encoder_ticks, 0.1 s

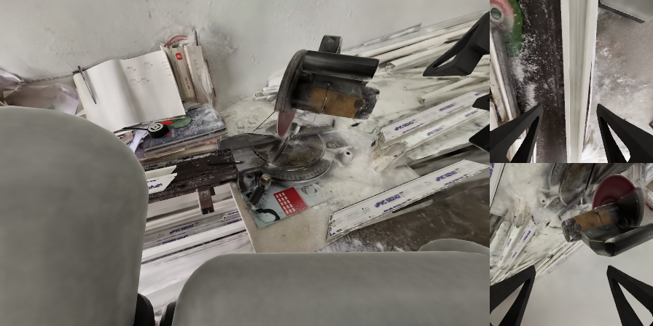R joints 42 76 126 -137 30 -37 -91, 326 -247 354, 78 1 -63, 30 87 39, 89. L joints -46 98 -50 -77 8 -17 -70, 342 612 114, 1 0 -100, -96 -28 -1, 69. Torso joints 640. Base. Camera 63 61 468, 70 0 -72, -1 -100 -1
2525,2917,3482,488,2394,1629,1009,89,1525,3166,1482,1175,2135,1856,1246,69,640,0,0,2048

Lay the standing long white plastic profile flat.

2525,2917,3482,488,2394,1629,1009,89,1547,3154,1469,1178,2126,1856,1284,70,640,0,0,2048
